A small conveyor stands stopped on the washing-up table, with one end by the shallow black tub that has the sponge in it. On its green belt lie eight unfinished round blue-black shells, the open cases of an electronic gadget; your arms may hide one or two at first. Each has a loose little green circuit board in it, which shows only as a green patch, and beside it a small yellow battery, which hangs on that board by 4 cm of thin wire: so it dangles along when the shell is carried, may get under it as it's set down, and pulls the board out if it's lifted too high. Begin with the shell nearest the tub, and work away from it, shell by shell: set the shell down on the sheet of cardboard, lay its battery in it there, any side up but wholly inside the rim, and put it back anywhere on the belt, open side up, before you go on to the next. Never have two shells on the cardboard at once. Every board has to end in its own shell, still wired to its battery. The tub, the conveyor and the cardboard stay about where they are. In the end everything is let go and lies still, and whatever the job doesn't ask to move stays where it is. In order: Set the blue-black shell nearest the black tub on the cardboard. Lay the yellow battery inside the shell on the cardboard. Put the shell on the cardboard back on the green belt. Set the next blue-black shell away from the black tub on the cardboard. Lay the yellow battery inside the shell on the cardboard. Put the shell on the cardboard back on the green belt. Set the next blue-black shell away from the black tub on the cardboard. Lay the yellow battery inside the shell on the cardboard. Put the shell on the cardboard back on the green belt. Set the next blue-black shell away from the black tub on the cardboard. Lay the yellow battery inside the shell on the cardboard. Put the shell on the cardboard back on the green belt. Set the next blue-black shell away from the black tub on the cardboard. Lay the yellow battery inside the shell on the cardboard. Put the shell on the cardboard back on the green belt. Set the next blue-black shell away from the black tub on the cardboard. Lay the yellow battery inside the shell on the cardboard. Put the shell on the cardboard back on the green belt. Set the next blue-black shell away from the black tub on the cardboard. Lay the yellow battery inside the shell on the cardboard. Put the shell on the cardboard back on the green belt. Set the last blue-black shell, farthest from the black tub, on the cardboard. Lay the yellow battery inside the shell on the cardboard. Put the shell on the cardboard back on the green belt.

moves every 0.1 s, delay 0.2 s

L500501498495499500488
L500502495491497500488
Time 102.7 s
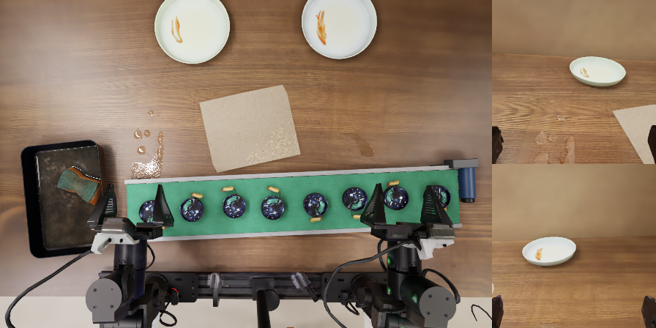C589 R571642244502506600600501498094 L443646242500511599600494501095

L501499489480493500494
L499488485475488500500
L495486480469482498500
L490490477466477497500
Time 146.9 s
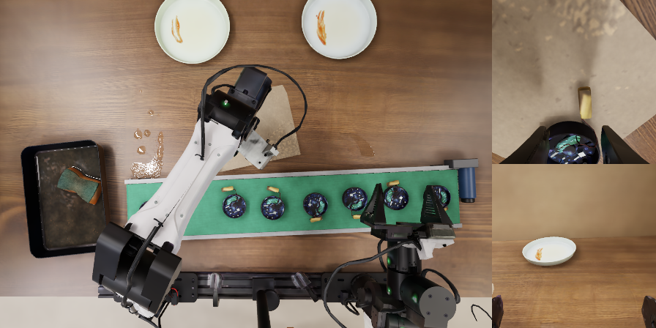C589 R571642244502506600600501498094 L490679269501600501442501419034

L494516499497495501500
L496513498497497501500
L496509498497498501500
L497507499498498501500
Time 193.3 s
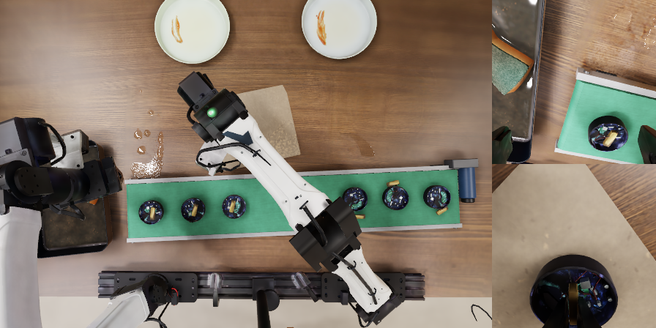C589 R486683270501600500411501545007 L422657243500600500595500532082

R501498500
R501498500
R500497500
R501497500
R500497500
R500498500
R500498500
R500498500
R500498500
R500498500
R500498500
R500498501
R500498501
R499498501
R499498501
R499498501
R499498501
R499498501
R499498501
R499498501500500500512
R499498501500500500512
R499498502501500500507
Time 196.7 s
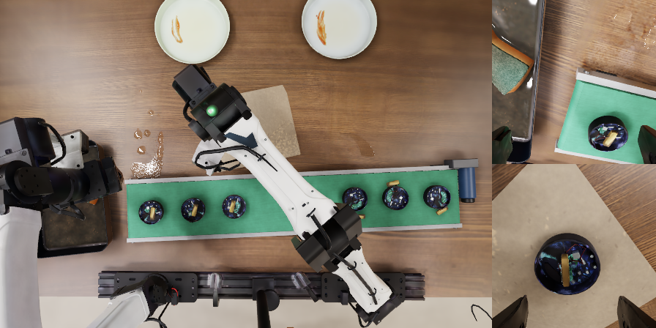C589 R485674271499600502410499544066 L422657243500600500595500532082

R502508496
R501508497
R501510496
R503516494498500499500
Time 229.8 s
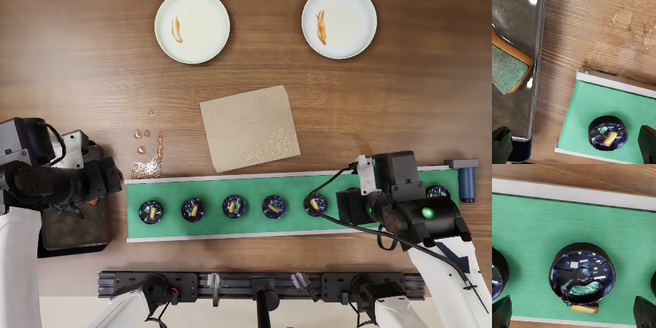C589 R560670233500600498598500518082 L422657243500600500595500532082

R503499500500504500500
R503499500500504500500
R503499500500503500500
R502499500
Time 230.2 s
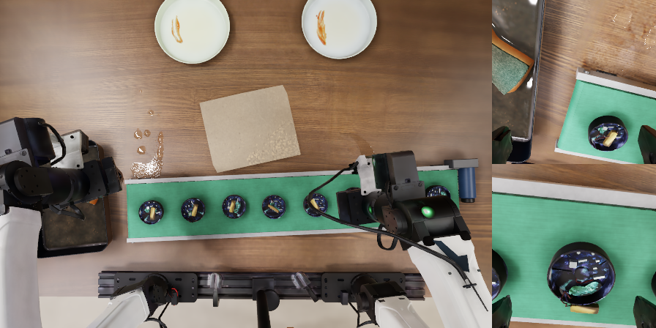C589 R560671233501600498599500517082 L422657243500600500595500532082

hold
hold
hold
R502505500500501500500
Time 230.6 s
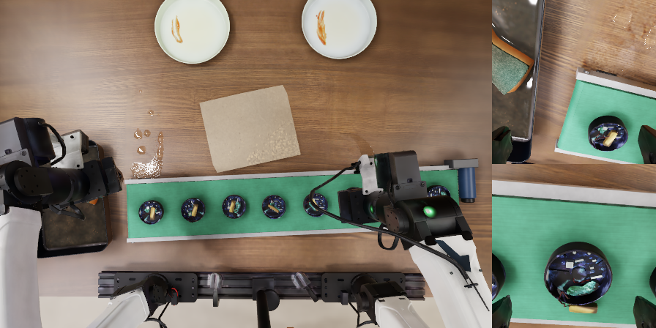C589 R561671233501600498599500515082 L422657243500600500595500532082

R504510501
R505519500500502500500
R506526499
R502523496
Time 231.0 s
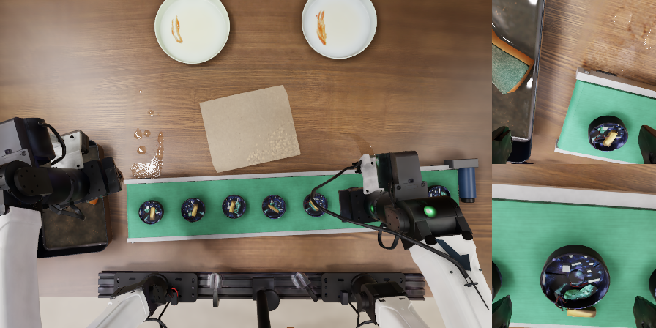C589 R562672234500600499599500513082 L422657243500600500595500532082

R497517495498497500500
R496509498499496500500
R497505499499497500500
R497503499499497500500
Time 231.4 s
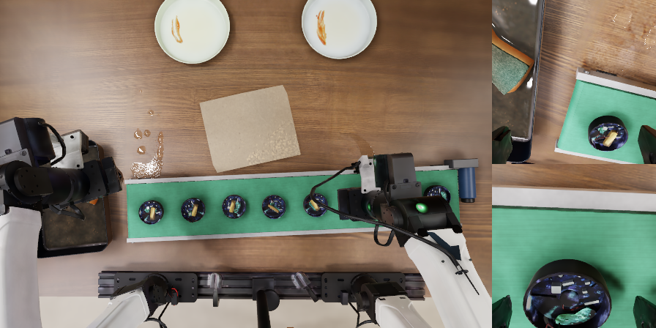C589 R563678233500600499599500511082 L422657243500600500595500532082

R497503499
R497503499
R497503499
R497502499
R498502499
hold
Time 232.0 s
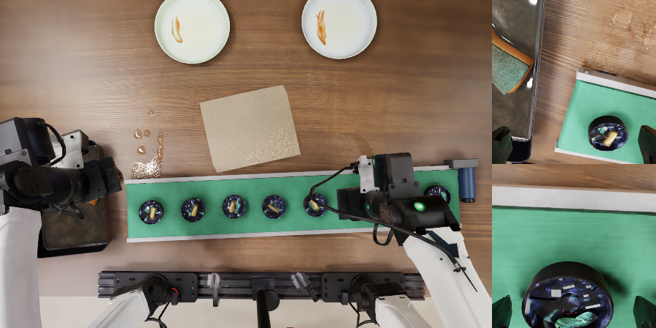C589 R562679233500600498599500512082 L422657243500600500595500532082

hold
hold
R499500500500500500465
R499500500500500500465
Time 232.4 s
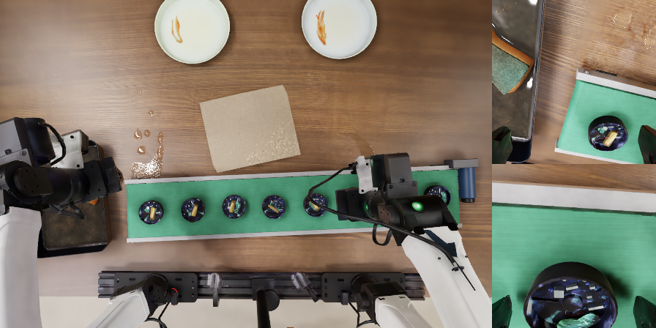C589 R562680233500600498599500514082 L422657243500600500595500532082

R500500500500500500483
R500500500500501500492
R500499501500501500492
R500500500500501500492
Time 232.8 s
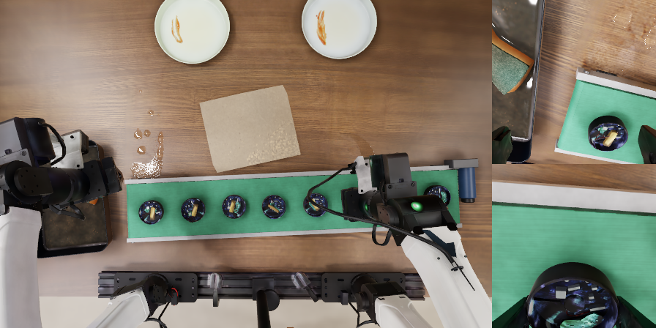C589 R562680233500600498599500514056 L422657243500600500595500532082

R500486505503500500490
R499473509505500501490
R498459511506501501490
R497449515508501501490
R491454519506499501490
R484462522504497501490
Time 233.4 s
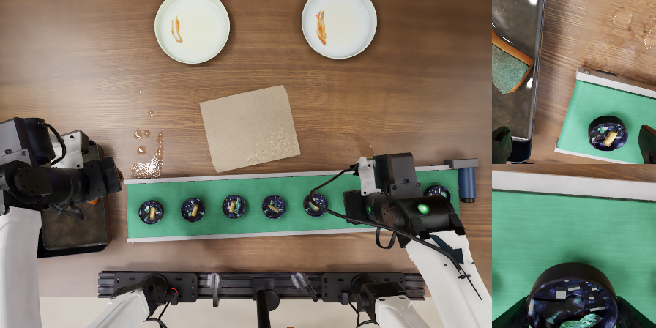C589 R562674232501600496599500514056 L422657243500600500595500532082

R469474534504493501490
R457484543504491501490
R444491548502488500490
R438493551501487500490
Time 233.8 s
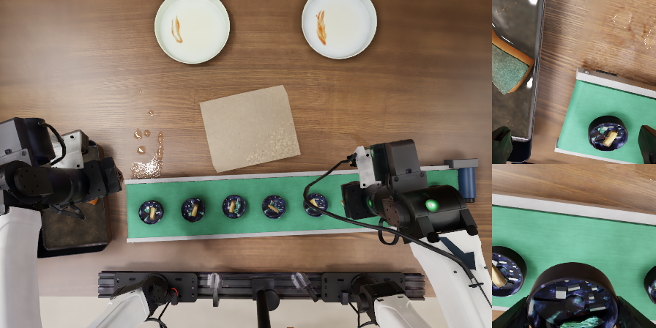C589 R555664239500600498598500522056 L422657243500600500595500532082

R435495555502483500490
R435497556502481501490
R443504551503481501490
R451510545503481501490
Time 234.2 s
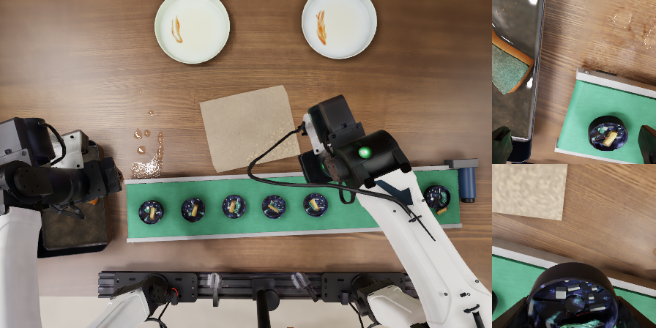C589 R534665256501600498592500540056 L422657243500600500595500532082

R463515538502485500490
R470516536502488500490
R476517535502493500490
R478517536502496501490
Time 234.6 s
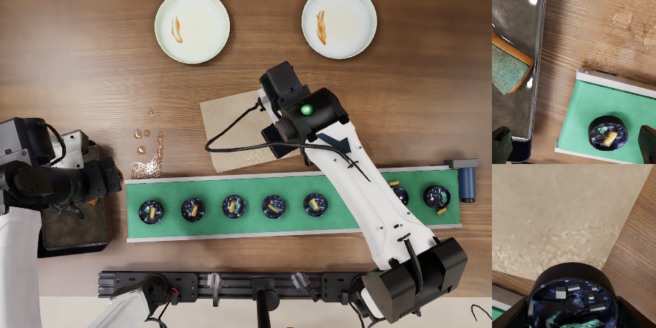C589 R518671270500600498583501555056 L422657243500600500595500532082

R481517532
R483517528
R490517517500499500490
R495517508500498499490
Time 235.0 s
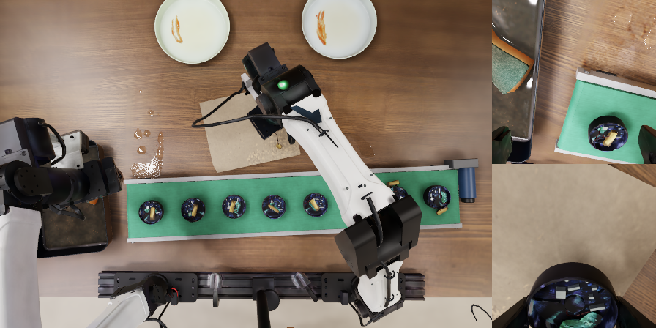C589 R511679280500600499581501558056 L422657243500600500595500532082

R497509504
R498502503
R498500503
R498500503
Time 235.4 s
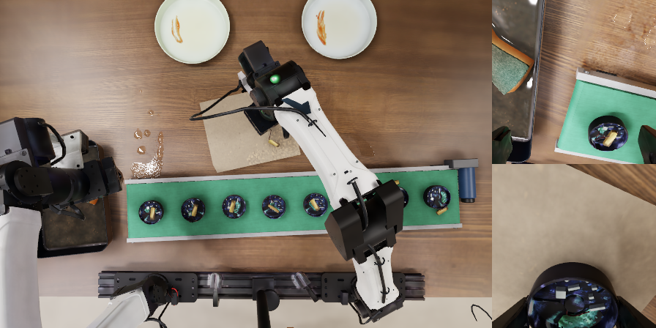C589 R510684282501600497581501559056 L422657243500600500595500532082

R499499504501499500523
R499500503501499500523
R498499504501499500514
R499499504
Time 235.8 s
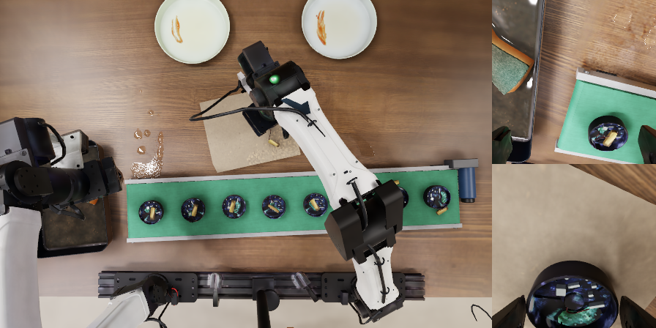C589 R510684282501600497580501559070 L422657243500600500595500532082

R499498503
R500498501
R498482504502500501500
R497466506504500502500
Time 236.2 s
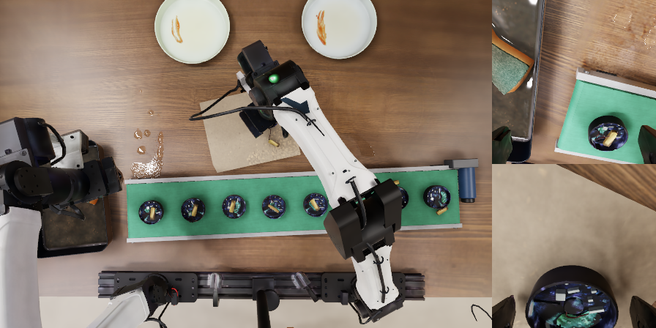C589 R509685283501600497580501560077 L422657243500600500595500532082

R500448502505505503500
R505437496506510504500
R515449483506513504465
R522461475506514504465
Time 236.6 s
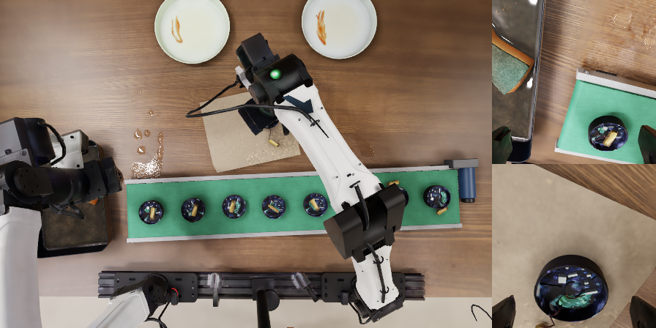C589 R509678283501600498581501559077 L422657243500600500595500532082

R521493471500508500483
R515523475495501497500
R510526484494500497500
R509514489496500498500
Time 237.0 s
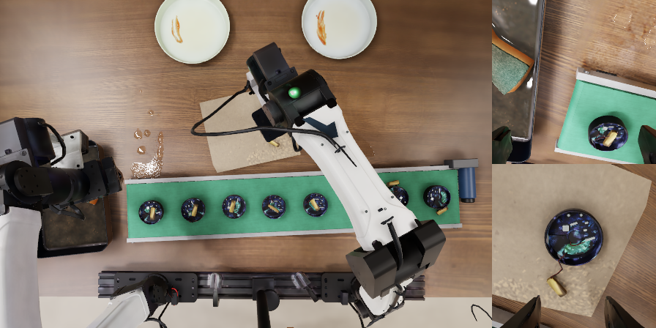C589 R513671276499600502585500553043 L422657243500600500595500532082

R506506494
R506505494
R506504494
R506503494
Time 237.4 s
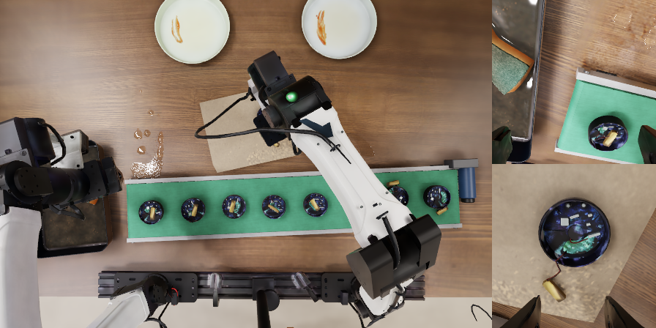C589 R514674275500600500584500554043 L422657243500600500595500532082

R505501496
R503498498
R501496500
R500495501
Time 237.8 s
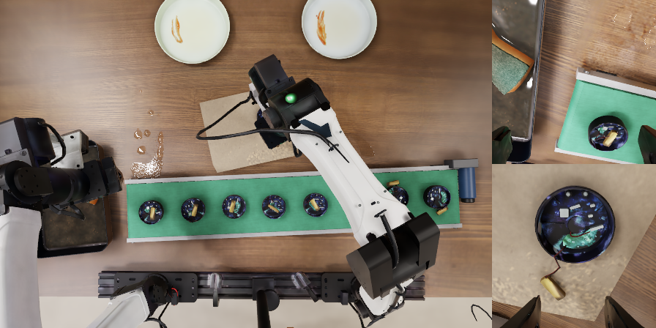C589 R515676273501600497584500554043 L422657243500600500595500532082

R500495501
R500495501
R500495501
R499496501
R500498500
hold
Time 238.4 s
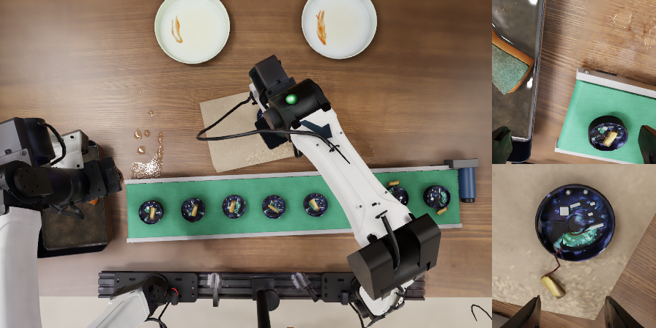C589 R515675273501600498584500554043 L422657243500600500595500532082

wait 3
R498492498502487501490
R496484495505474502490
R494493488505458501495
R492507482503448500500
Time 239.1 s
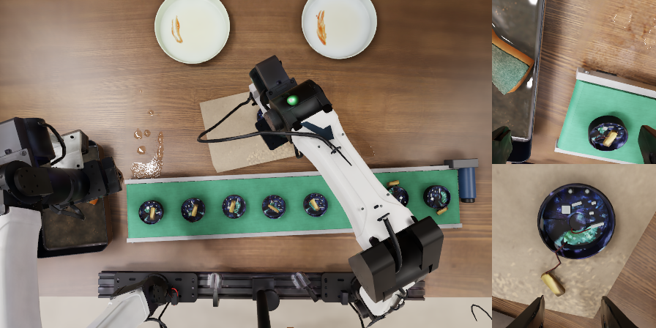C589 R515674273500600499581500558036 L422657243500600500595500532082

R494531480498457497500
R496547482494469495500
R499541488494483495500
R500536491494490495500
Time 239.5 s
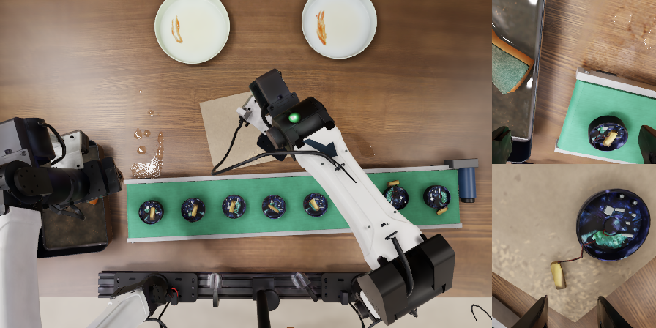C589 R514675269498600504552498585033 L422657243500600500595500532082

R500528491494494496500
R499521493495496497500
R499518493496498497500
R499518494496498497500
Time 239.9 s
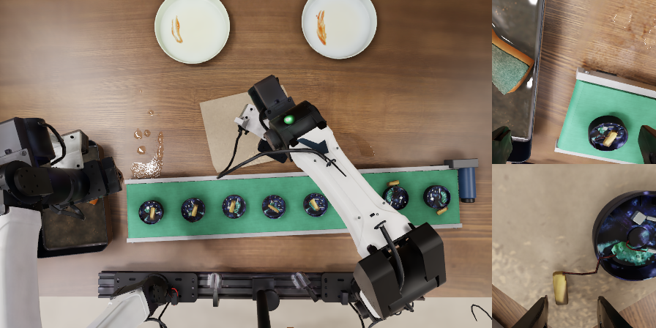C589 R514681268499600502543499590033 L422657243500600500595500532082

R499518493496498497500
R499517493496498497500
R499514494497499497500
R499509497
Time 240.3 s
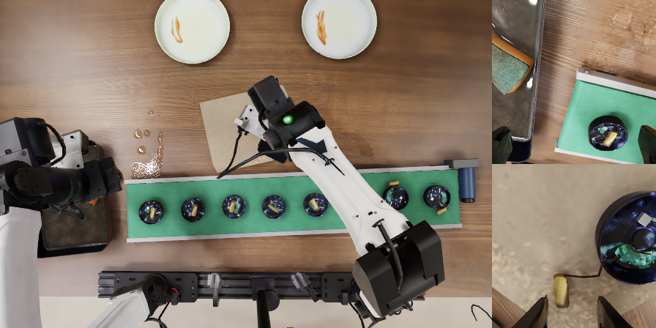C589 R514682268500600501542499591033 L422657243500600500595500532082

R500504499
hold
hold
hold
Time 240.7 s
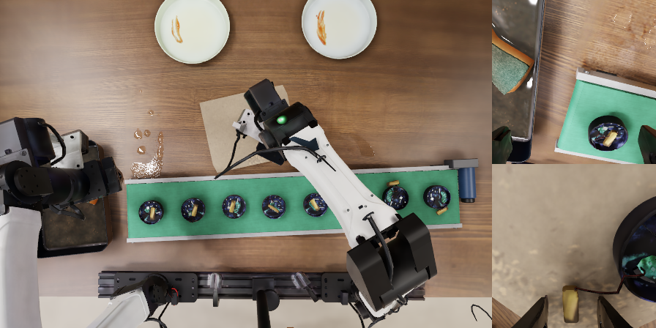C589 R513685266501600498541501591033 L422657243500600500595500532082

R500500501500501500473
R500500500500500500473
R500500500500500500489
hold
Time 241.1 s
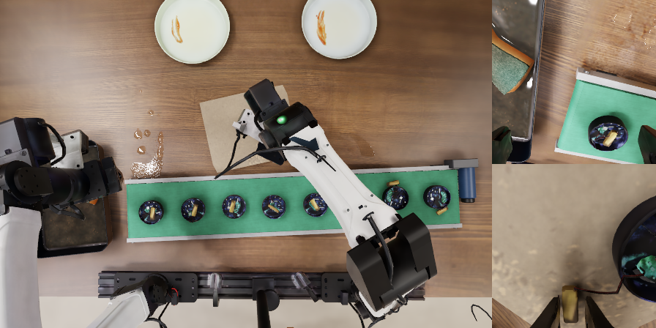C589 R514685266502600498541501591013 L422657243500600500595500532082

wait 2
R497478505503500502500
R494457509506500504500
R497462519504488503500
R499470531504476503500
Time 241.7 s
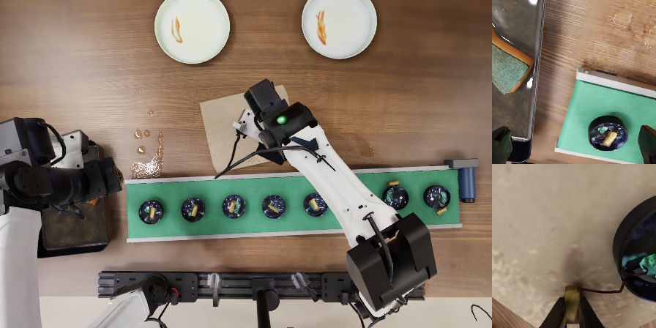C589 R514685266502600497541501591009 L422657243500600500595500532082

R497479542503461503500
R498493546501451501500
R499502543501451500500
R498503537502455501500
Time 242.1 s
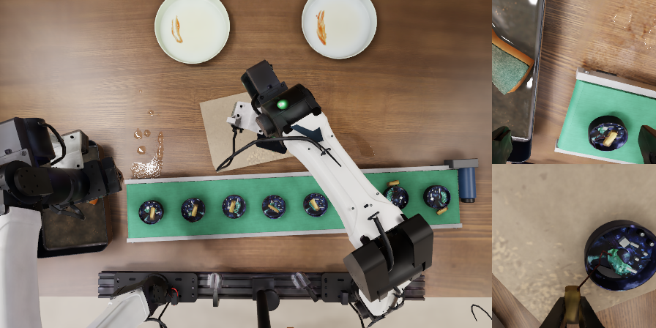C589 R511677274501600499519501598009 L422657243500600500595500532082

R495507520502467501500
R493511506501479501500
R497507501500488500500
R500504500499494500500
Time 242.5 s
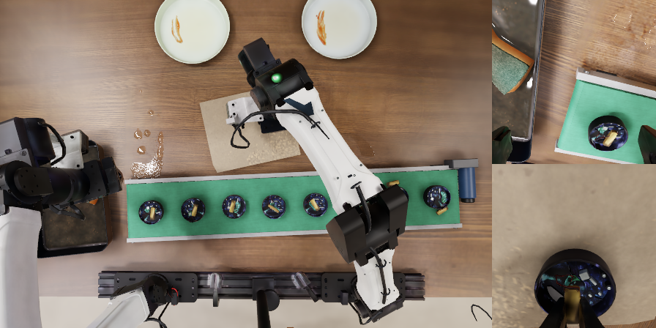C589 R510681282502600499479501598009 L422657243500600500595500532082

R501503498499496500500
R500502499
hold
hold
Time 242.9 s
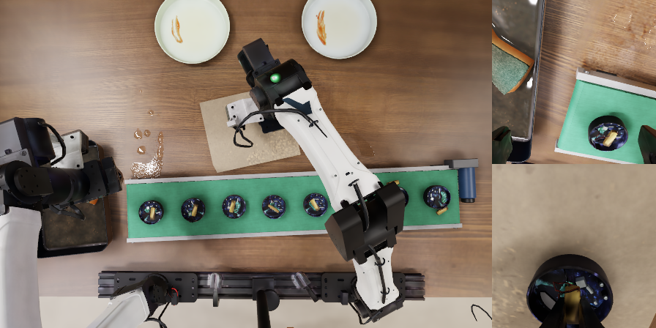C589 R509683283501600499473501596009 L422657243500600500595500532082

hold
hold
R501500499500500500512
R501500499500500500512
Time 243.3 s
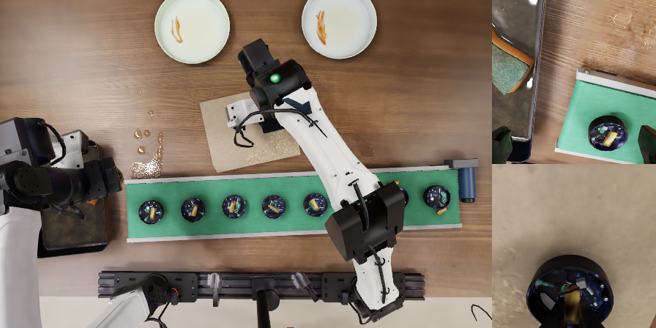C589 R509683283501600499472501596009 L422657243500600500595500532082

R501499500500500500508
R500498501
R500497502
R500497501
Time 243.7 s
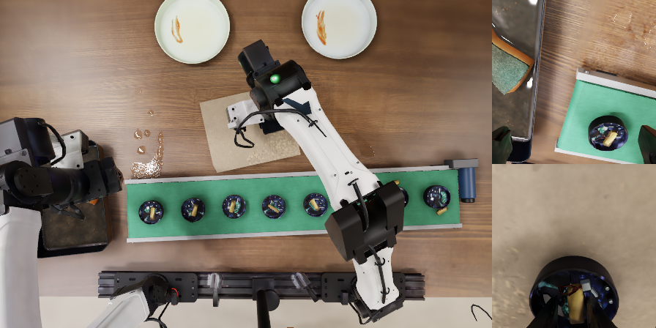C589 R510683282502600499471502596020 L422657243500600500595500532082

R498485504502500501500
R497473506503500502500
R496467507504501502505
R495467508505501503505
R496473506505501502540
R496475505505501503540
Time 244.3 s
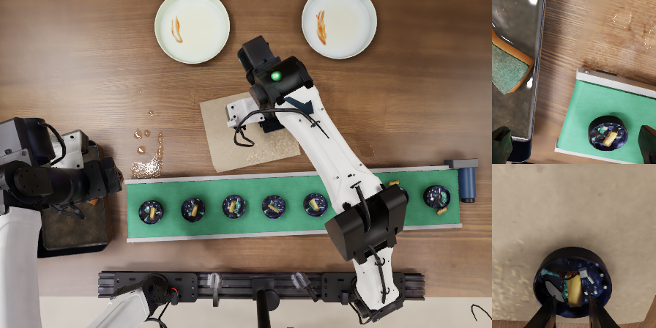C589 R510679283502600499471502596024 L422657243500600500595500532082

R497483503504501502538
R497489502504502502520
R498496501503501502509
R498503499
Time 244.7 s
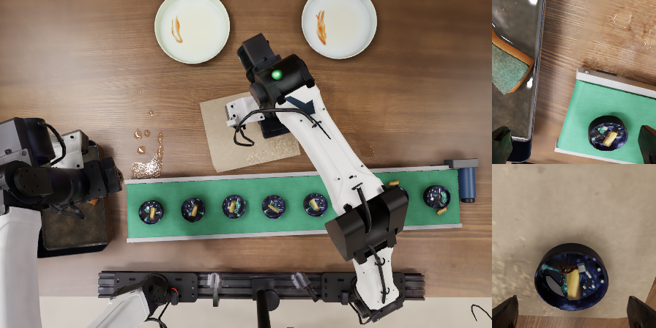C589 R509678283502600499471501596078 L422657243500600500595500532082

R499507498501501501500
R499508498500501500500
R500506498
R499507499500500500500
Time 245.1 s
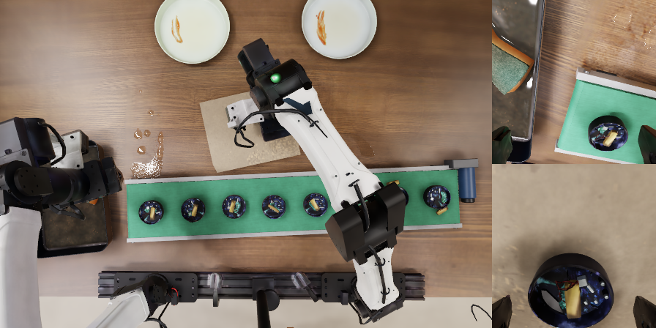C589 R510682283502600499471501596082 L422657243500600500595500532082

R500505497
R500503498
R500502498
hold
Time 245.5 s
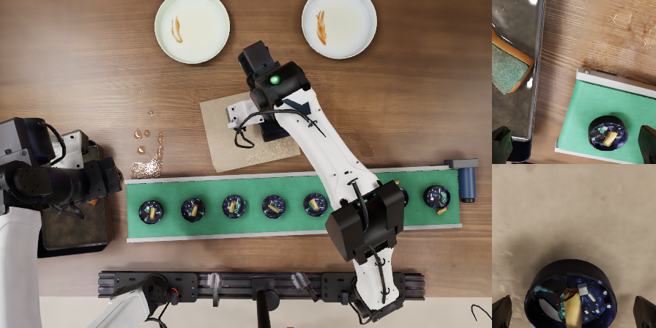C589 R510684282501600499471501596082 L422657243500600500595500532082

hold
hold
hold
hold
hold
